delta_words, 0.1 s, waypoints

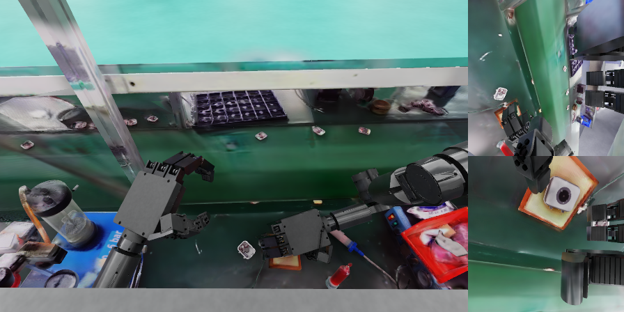R 155 696 258, -5 97 25, 97 10 -20, 70, tips -59 -52 145, -78 -132 144, -55 -152 142, -6 -90 64. L -74 427 259, 58 79 21, -6 -21 98, 68, tips -58 73 136, -70 148 128, -48 173 130, -11 105 32. Base. Camera 755, 0 75 66, 100 0 0

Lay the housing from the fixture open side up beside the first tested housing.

R right 4 down 14 near 2 cw 4 open 3t500500500i501502499m501501500r500500500 L right 0 tipaway 0 open 2t500501499i500499500m500499500r500500500 B500500500
